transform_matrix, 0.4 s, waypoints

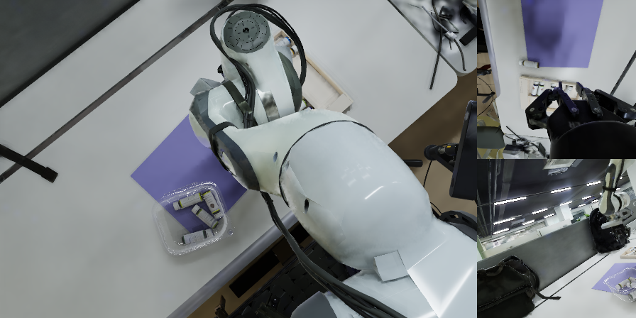R 545 -185 148, 0 -4 -100, 99 15 0, 35. Camera 361 1 1001, 9 -8 -99, -66 -75 0
matrix: -0.153 0.988 0.002 0.545 0.988 0.153 -0.036 -0.185 -0.036 -0.003 -0.999 0.148; gripper: 0.035

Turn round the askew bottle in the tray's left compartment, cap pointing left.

matrix: 0.239 0.971 0.003 0.583 0.971 -0.239 0.002 -0.280 0.003 0.003 -1.000 0.059; gripper: 0.036
